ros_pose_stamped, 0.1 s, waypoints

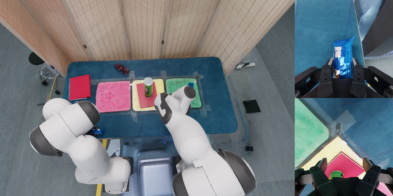R 400 -107 159, 16 22 -96, -77 64 1, 72. L 250 420 28, -2 -53 -85, -100 5 -1, 33. Camera 39 36 1120, 40 0 -92, -2 -100 0
right_pose: {position: {x: 0.3997, y: -0.1071, z: 0.1588}, orientation: {x: -0.422, y: 0.896, z: 0.065, w: 0.122}}
right_gripper: {position: 0.0720}
left_pose: {position: {x: 0.2497, y: 0.4198, z: 0.0275}, orientation: {x: 0.662, y: -0.697, z: 0.192, w: 0.198}}
left_gripper: {position: 0.0330}

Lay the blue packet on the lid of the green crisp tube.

right_pose: {position: {x: 0.3999, y: -0.1072, z: 0.1588}, orientation: {x: -0.423, y: 0.896, z: 0.068, w: 0.122}}
right_gripper: {position: 0.0717}
left_pose: {position: {x: 0.2497, y: 0.4197, z: 0.0274}, orientation: {x: 0.661, y: -0.697, z: 0.192, w: 0.199}}
left_gripper: {position: 0.0328}
